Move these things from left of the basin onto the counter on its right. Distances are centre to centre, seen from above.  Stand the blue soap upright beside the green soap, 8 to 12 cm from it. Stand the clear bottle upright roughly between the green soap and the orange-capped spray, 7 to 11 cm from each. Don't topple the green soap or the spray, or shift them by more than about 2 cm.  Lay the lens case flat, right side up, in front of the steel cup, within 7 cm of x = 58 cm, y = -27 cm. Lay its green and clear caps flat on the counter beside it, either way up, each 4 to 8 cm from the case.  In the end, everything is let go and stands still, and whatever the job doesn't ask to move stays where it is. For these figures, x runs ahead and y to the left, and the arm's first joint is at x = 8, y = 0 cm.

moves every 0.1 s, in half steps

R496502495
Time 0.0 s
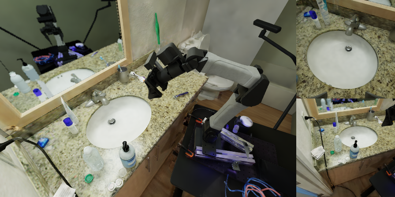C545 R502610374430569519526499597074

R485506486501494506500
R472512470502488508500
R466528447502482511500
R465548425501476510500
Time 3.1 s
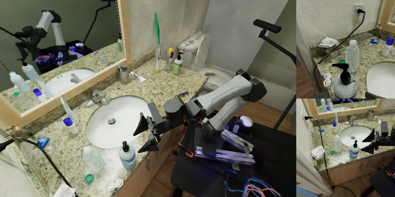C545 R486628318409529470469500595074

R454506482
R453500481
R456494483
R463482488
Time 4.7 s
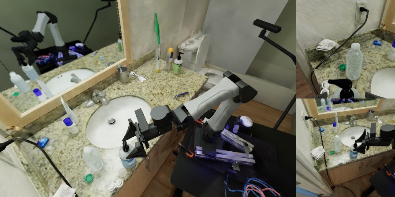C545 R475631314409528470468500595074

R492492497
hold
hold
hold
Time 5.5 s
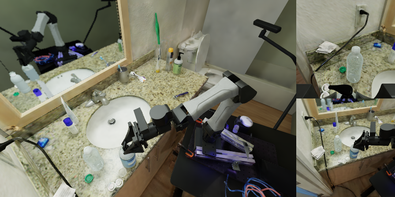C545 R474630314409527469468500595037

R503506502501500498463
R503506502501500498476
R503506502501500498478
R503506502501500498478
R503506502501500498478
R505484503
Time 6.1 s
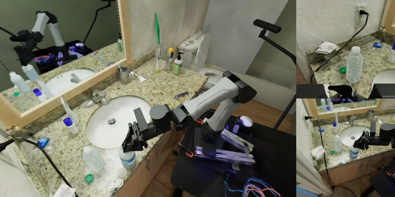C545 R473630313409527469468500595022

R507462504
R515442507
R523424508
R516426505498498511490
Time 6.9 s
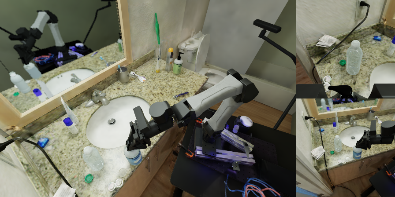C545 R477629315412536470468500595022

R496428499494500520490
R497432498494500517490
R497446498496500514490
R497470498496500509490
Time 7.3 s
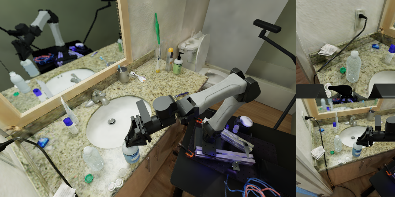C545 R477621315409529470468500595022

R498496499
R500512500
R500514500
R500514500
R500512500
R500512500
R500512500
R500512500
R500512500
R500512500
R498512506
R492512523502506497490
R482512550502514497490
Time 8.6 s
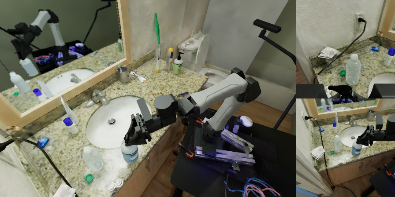C545 R476619316408527470469500595022

R471510589502522497490
R463510624501532496490
R461510649499538497490
R465506671501542498490
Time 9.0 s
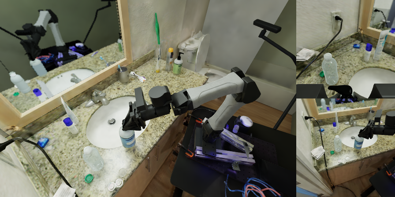C545 R471621337405528488487500599022

R476500692500546500490
R486494713500552500490
R503490726501556503490
R522486738501558503490
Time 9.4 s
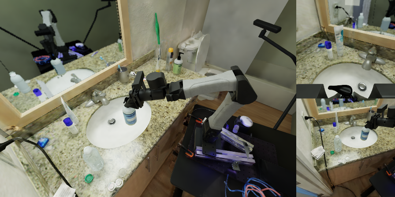C545 R471623373406530518519500598022

R547482747502560504490
R571478751502562504490
R597480747502564504490
R623482737502564504490
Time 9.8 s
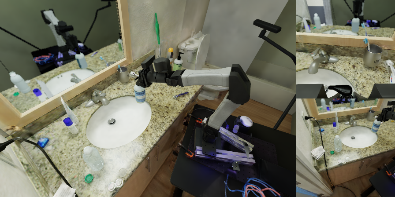C545 R483623411418530548550500586022

R646484724502562504490
R663484708502562504490
R674482687505560503490
R682480664505556503490
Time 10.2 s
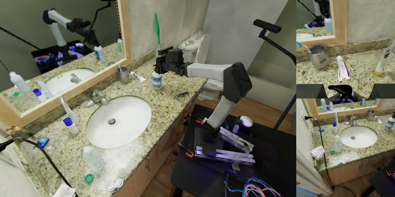C545 R516624450445531578582500558022

R687480638505554503490
R687480617505550503490
R676480596506546502490
R661482576504540501490
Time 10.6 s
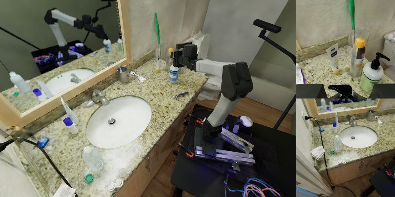C545 R548624468471530591595500530022

R641482558504534501490
R618482546504528501490
R591482533504522501490
R556482524504514501490
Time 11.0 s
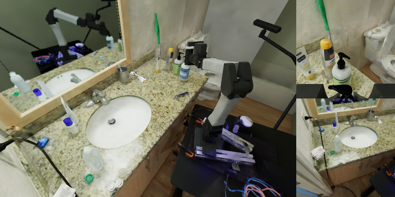C545 R568624474486530594599500514022

R527482517504506501490
R512482515
R507482514
R507482514
R507480514
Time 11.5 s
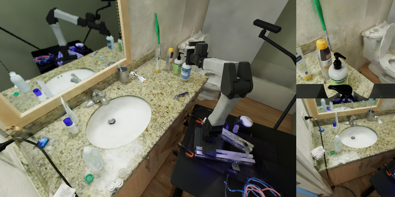C545 R569624475487530594599500513022

R508480513
R506484509
R502492504
hold
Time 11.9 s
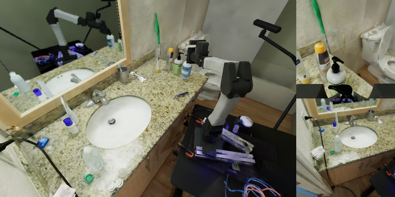C545 R570622476488529595599500512022

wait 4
R497512505
R496524509
R496536509
R497540501
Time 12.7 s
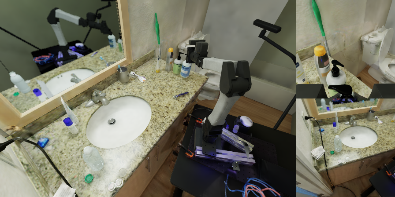C545 R570621478488525596599500512022

R499544494494500498490
R498544492494500498490
R498552489491500499490
R500566486487500498490
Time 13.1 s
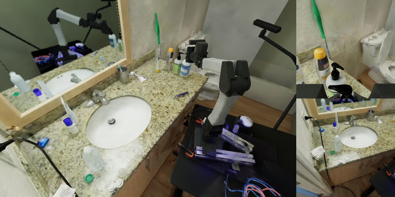C545 R570621480488522597599500512022

R498568484487500498490
R498564484487500498490
R498560484489500498490
R498552484489500498490
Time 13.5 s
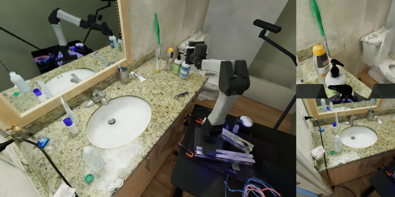C545 R570624480488523596599500512022

R499552483489500498490
R499550483489500498490
R499550483488500500490
R499548483487500498490
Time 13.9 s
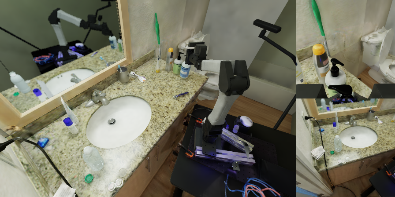C545 R570625480488524596599500512022

R499546483489500498490
R500538486491500499490
R499524490494500498490
R498508496
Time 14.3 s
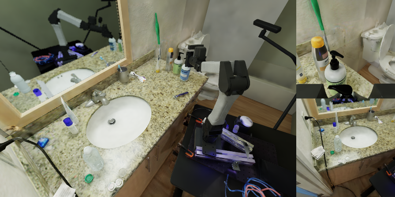C545 R570629479488527596599500512022

R498506496
R501506496
R502506497
R502506497
R501506498
R499506497
R499506497
R501506498
R501506498
R501506498
R501504498
R501504498497500501540
R499504497497500501540
R499504497497500501540
R500496500500500500527
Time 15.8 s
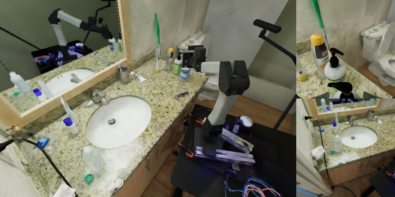C545 R570631478488529595599500512068

R499494502502500501507
R499494502502500501505
R499494502
R499494502
R499494502
R502488482
R505482463
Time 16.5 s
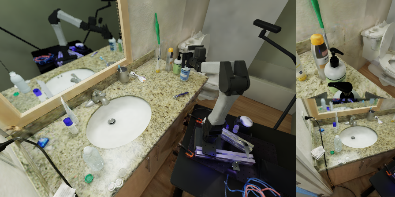C545 R570631477488529595599500512074

R507476449
R506470451
R505474460
R503488473
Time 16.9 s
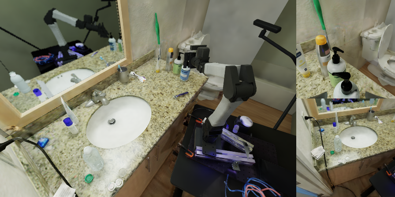C545 R571626470488527595599500512074

R503494478
R503496481
R503494478
R501490479
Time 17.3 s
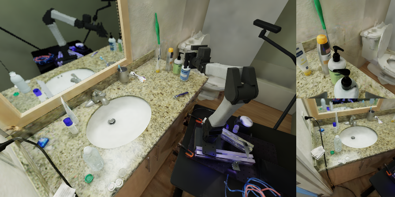C545 R571625467488528595599500512074

R501490479
R503492481
R502494482
R502498487
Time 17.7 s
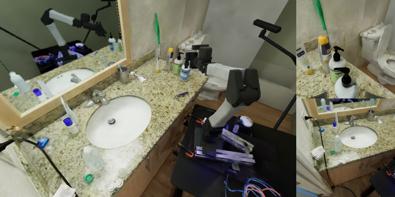C545 R572623465488527595599500512074

R501500491
R502504494
R501504496
R499502494
R499502494
R501502496
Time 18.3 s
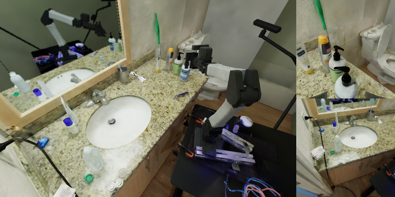C545 R572624464488528595599500512074

hold
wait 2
R493500500500498500500
R476498501500492500500
R448496499498486499500
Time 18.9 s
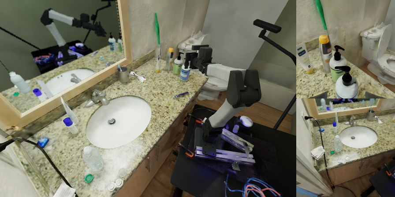C545 R571624464488528595599500513074

R411494497498478499500
R379488495498470499500
R355480492500464500500
R335476486500460500500
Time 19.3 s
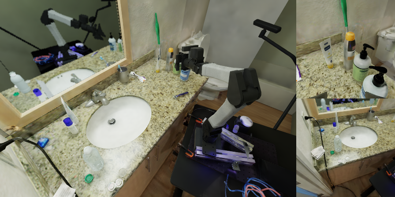C545 R550624459470531590595500531074

R314476470500454500500
R299478450498450499500
R287480428498446499500
R281480403498444499500
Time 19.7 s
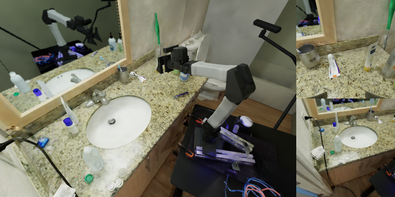C545 R516622447445534576581500559074

R282480377498442499500
R287482350497440498500
R298482326498440496500
R314484305499440497500
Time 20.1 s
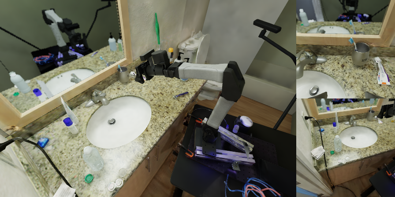C545 R482621418422538550554500584074

R332484288499440497500
R356488278499440497500
R377490270499442497500
R403492268499444497500
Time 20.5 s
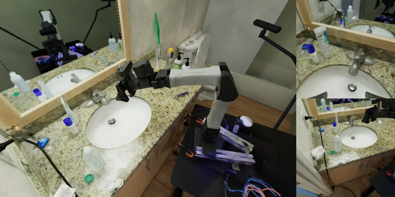C545 R460620377411541519520500598074

R426492268499448497500
R446494279499452497500
R462494294499456497500
R477496316501460498500
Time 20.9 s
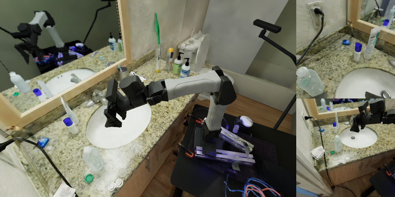C545 R454619339410543492490500600074

R486498341500466500500
R492498369500472500500
R493498400500480500500
R489498436500488500500
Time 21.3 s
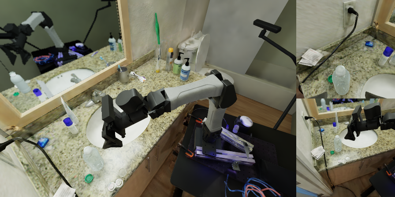C545 R455619317413544478475500597074

R485500469
R480500487
R481500492
R481500492
R481500492
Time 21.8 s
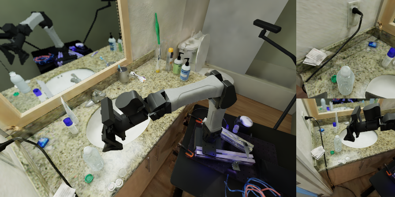C545 R455619315414544476474500596074

R481500492
R485502493
R491502496
R495498497
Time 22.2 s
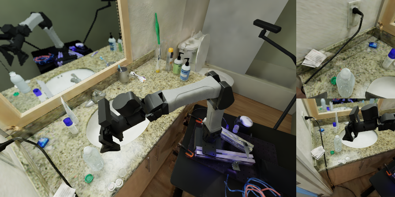C545 R453620315414545476474500596074

R497496498
R499496497
hold
hold
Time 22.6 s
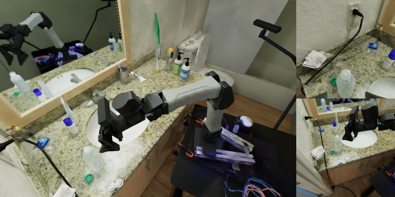C545 R453619315413544476473500596074

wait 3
R477516495
R460528488
R462528489
R463526490
